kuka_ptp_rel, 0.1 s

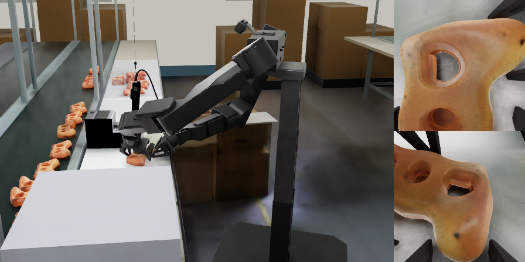R joints -22 -1 64 -75 -22 -44 30, 563 84 13, 79 22 -58, 28 -96 1, 45. L joints 54 -26 -69 51 25 -62 -22, 607 144 16, 1 -44 -90, -100 2 -2, 91. Torso joints 60. Base. Camera -130 1826 797, 26 -90 -34, -96 -28 0

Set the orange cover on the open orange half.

R: PTP_REL {A1 0.00, A2 0.00, A3 0.00, A4 -0.50, A5 0.54, A6 -0.59, A7 0.69}
R: GRIP(45.6)
L: PTP_REL {A1 0.49, A2 0.00, A3 0.00, A4 0.14, A5 1.75, A6 -0.38, A7 -1.73}
L: GRIP(91.9)
